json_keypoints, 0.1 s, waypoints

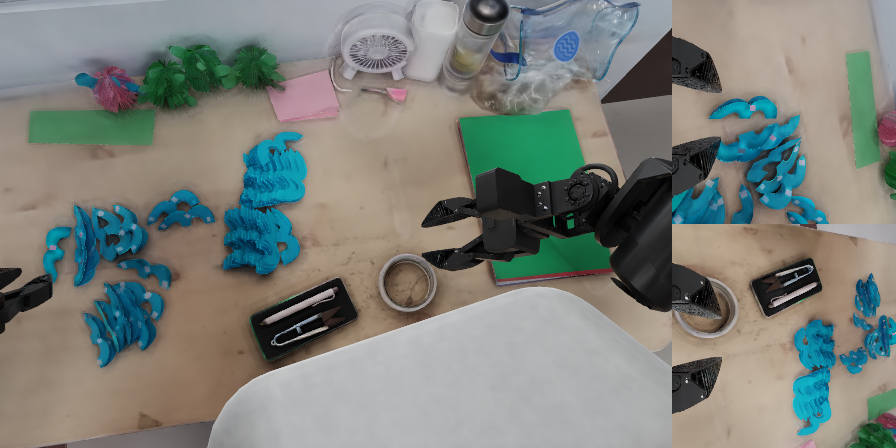R 324 -112 129, 6 63 -77, 99 -10 -1, 39. L 320 495 64, 50 -12 -86, -23 -97 1, 45. Camera 151 34 920, 25 -2 -97, -6 -100 0
{"right": {"points": [316.7, -188.0, 221.3, 294.0, -108.9, 128.9, 353.2, -115.0, 128.4]}, "left": {"points": [260.1, 509.6, 167.4, 312.3, 463.4, 64.5, 327.0, 526.3, 64.1]}}

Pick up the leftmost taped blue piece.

{"right": {"points": [351.2, -206.1, 227.8, 325.3, -122.1, 139.5, 391.9, -128.5, 139.3]}, "left": {"points": [270.7, 511.4, 161.8, 319.5, 470.0, 56.3, 332.3, 526.2, 55.9]}}
